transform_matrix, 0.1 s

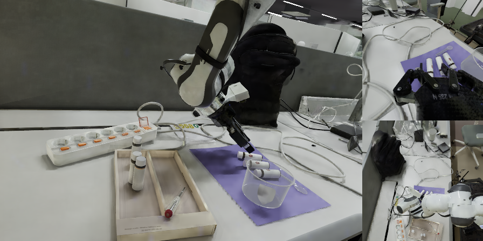R 534 -211 55, -42 -68 -61, -85 52 0, 64. Camera 78 330 350, 80 -48 -36, -45 -88 18
matrix: -0.319 -0.852 -0.415 0.534 -0.516 0.524 -0.678 -0.211 0.795 -0.002 -0.606 0.055; gripper: 0.064

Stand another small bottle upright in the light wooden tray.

matrix: -0.318 -0.853 -0.414 0.533 -0.517 0.522 -0.678 -0.210 0.795 -0.001 -0.607 0.054
